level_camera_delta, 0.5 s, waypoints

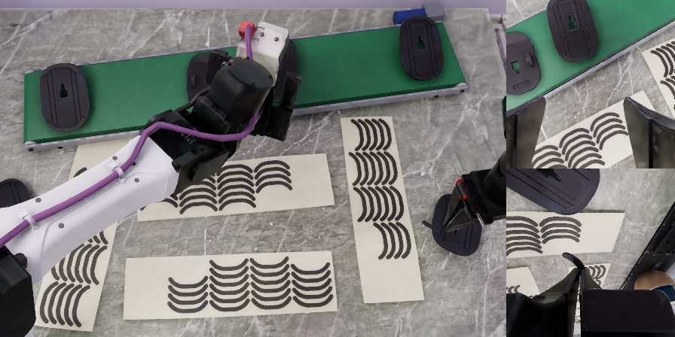R 326 732 225, 0 98 -18, 16 -18 -97, 5. L 25 677 408, 34 50 80, 93 -4 -37, 78. Camera 863, 2 92 39, 100 -2 0

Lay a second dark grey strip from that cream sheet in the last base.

R512505492491525500495 L454526555489481506501
